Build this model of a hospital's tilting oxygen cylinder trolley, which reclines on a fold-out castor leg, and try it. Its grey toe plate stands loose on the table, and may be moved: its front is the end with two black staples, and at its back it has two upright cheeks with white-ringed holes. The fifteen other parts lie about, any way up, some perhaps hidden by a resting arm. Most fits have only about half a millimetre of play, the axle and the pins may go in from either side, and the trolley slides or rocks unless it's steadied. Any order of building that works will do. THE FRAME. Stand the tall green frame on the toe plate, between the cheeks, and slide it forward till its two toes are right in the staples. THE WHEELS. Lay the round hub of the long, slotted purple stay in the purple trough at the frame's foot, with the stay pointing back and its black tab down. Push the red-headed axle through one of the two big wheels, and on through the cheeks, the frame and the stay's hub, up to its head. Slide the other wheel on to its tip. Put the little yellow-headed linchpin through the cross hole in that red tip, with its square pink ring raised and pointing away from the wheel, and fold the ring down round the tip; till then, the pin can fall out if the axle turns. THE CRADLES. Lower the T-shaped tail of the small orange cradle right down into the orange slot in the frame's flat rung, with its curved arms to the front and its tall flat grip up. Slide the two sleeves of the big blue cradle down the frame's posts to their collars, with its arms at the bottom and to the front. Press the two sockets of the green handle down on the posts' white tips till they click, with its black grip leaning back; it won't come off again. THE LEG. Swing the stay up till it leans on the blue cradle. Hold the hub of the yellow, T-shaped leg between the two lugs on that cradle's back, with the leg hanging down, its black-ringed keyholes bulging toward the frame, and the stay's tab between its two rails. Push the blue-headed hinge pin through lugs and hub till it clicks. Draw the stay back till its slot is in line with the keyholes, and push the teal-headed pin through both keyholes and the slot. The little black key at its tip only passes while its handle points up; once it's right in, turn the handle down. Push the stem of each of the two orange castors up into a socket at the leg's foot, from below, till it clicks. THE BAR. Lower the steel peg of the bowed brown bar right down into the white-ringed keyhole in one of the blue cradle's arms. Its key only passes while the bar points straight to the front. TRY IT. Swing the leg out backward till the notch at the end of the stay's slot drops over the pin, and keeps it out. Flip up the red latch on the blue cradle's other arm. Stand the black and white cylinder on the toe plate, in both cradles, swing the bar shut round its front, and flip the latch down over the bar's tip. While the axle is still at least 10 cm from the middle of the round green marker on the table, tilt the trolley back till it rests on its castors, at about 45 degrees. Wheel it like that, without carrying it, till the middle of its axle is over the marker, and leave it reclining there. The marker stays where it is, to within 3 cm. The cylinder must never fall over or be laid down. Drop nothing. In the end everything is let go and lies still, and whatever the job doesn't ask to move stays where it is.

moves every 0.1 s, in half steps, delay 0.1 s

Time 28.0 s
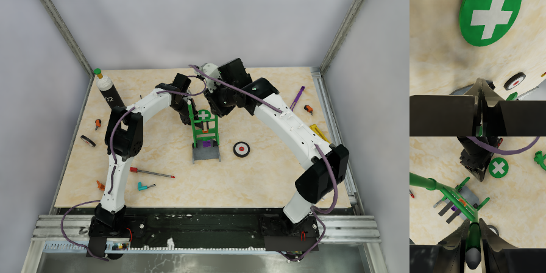C561 R497675377446571545564500577011 L486730395550586508582450526000

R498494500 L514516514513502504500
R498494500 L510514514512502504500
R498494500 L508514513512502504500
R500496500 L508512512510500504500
